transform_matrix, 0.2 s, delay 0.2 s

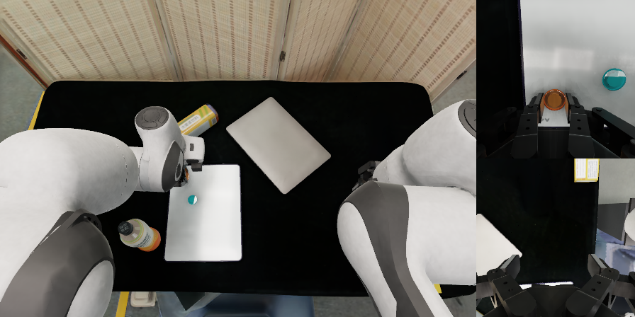R 325 -247 297, -1 1 -100, -100 1 1, 85. L 497 177 27, -1 -1 -100, -100 -6 1, 26. Camera 183 -19 852, 41 3 -91, 3 -100 -2
right matrix: -0.009 -1.000 -0.010 0.325 -1.000 0.009 0.011 -0.247 -0.011 0.010 -1.000 0.297; gripper: 0.085
left matrix: 0.061 -0.998 -0.005 0.497 -0.998 -0.061 -0.007 0.177 0.006 0.006 -1.000 0.027; gripper: 0.026

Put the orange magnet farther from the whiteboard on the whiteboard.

left matrix: 0.060 -0.998 -0.004 0.497 -0.998 -0.060 -0.005 0.180 0.005 0.005 -1.000 0.030; gripper: 0.000
